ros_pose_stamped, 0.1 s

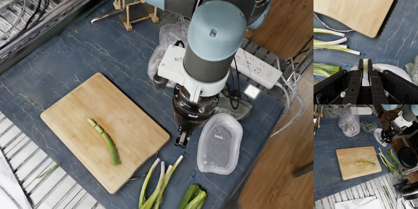R 516 228 107, 0 0 -100, -95 -30 0, 10. Camera 793 317 754, -41 -27 -87, -60 80 4
pose: {position: {x: 0.5156, y: 0.2284, z: 0.1067}, orientation: {x: -0.807, y: 0.590, z: 0.000, w: 0.002}}
gripper: {position: 0.0104}

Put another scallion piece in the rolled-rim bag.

pose: {position: {x: 0.4609, y: 0.3180, z: 0.0848}, orientation: {x: -0.830, y: 0.557, z: 0.000, w: 0.002}}
gripper: {position: 0.0097}
